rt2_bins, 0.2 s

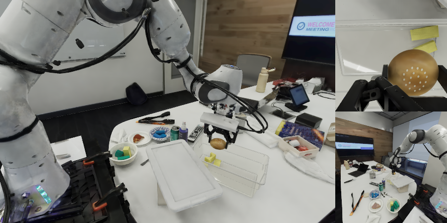R 652 -98 181, 0 2 -100, -43 90 1, 72. Camera 138 -520 655, 46 77 -45, 86 -51 0

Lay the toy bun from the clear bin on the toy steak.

0 118 143 128 128 129 122 163
